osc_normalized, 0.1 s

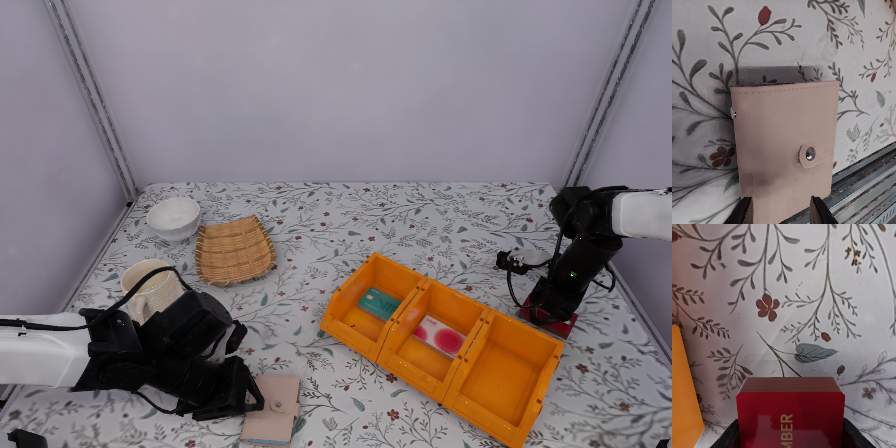R 322 -351 54, 8 13 -99, 79 -62 -2, 53. L 139 147 51, 11 -51 -85, -6 -86 51, 32. Camera -165 -3 668, 76 3 -65, 3 -100 -2

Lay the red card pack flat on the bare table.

[0.005, 0.003, -0.033, 0.000, -0.004, 0.000, 0.04, 0.000, 0.005, -0.002, -0.055, 0.021, -0.011, 0.52]
